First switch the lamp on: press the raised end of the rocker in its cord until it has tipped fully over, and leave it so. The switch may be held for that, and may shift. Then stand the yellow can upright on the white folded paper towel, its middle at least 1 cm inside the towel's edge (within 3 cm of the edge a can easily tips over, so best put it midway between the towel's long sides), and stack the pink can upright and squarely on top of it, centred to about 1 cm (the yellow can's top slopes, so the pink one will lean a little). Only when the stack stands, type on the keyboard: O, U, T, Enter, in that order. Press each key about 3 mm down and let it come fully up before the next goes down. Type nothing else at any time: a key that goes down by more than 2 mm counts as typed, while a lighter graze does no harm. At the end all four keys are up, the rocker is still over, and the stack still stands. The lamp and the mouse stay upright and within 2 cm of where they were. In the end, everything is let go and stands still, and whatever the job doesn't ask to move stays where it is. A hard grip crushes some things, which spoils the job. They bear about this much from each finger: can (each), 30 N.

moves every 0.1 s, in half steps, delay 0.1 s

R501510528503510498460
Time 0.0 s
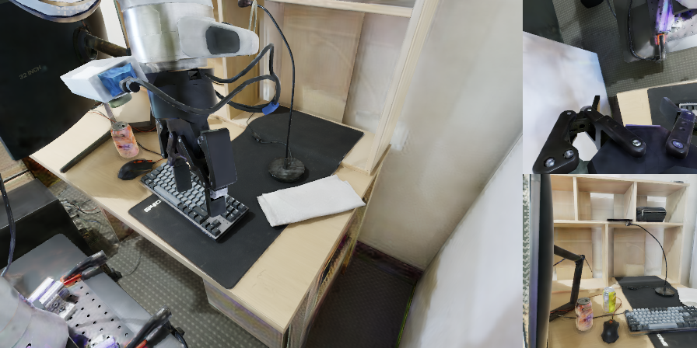C541 R478572313506595469438528573088e371488275

R501520558508518497460
R501528584511526495460
R503524576510522496466
R505524579510524496475
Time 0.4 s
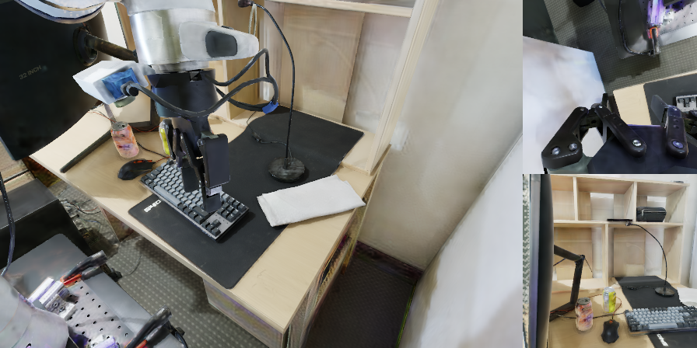C541 R477575321505596472444526579058e373487277

R508522585510528496485
R510524595511532495494
R509518579510526496500
R510520581510526496500
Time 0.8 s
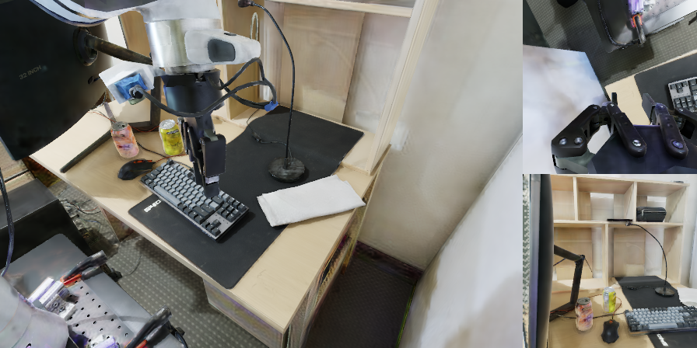C541 R477579332504597476455523586043e377485281

R509522586511528495500
R509526598513530494500
R508520580510524496500
R509522582510526496500
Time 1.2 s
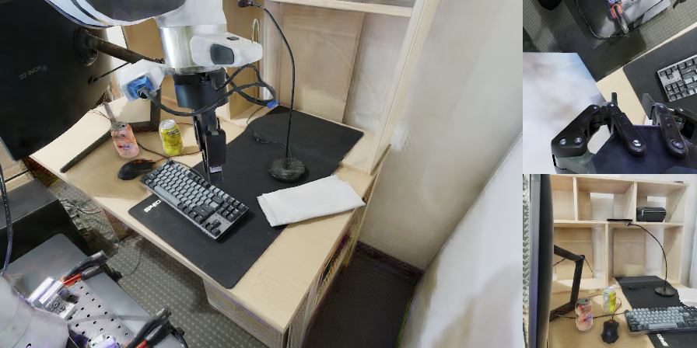C541 R477583343504598480466520592043e382484286

R509522586510528496500
R508526596511532495500
R508520580510526496500
R507522583511526498500
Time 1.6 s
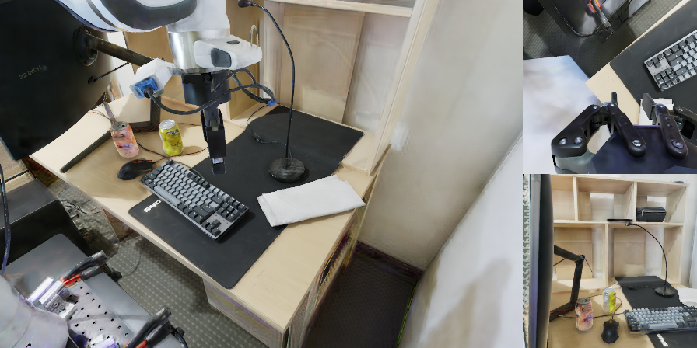C541 R478587356504599484480516597043e387483292

R508524587512528497500
R507526597514532496500
R506522581511526498500
R505522584511526498500
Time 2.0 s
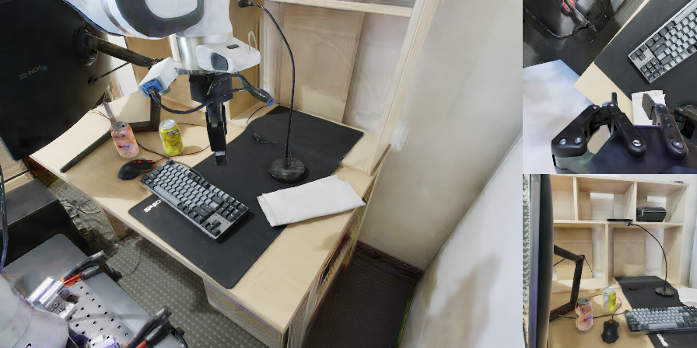C541 R478590366504599489491512599043e392483296

R508524587511528498500
R508526599512532497500
R506522581511526498500
R505524584511526498500
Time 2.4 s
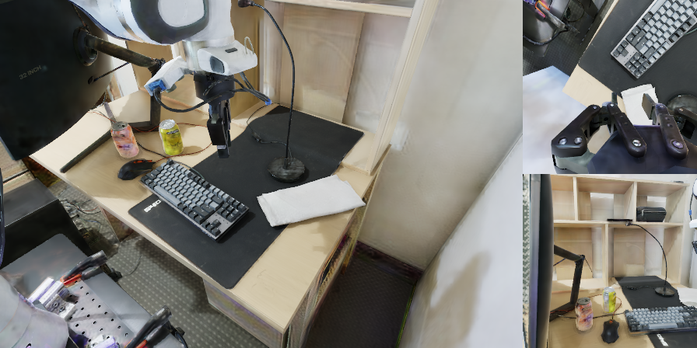C541 R478594377505600493504507600043e396483301

R506526588512528497500
R505528598512530497500
R504524582511524498500
R505524584511526498500
